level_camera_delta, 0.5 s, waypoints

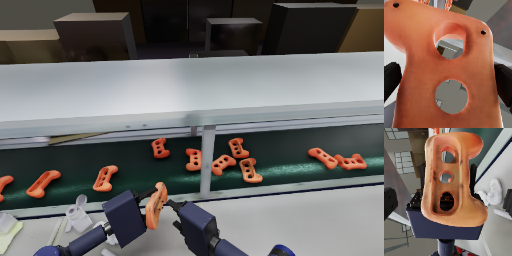R -53 548 250, -71 32 63, 17 94 -28, 81. L -119 576 311, 79 6 61, -17 -94 31, 69. Base. Camera 794, 0 65 76, 100 0 0

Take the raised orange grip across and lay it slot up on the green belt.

R481505513499500500501 L500499501500500500483
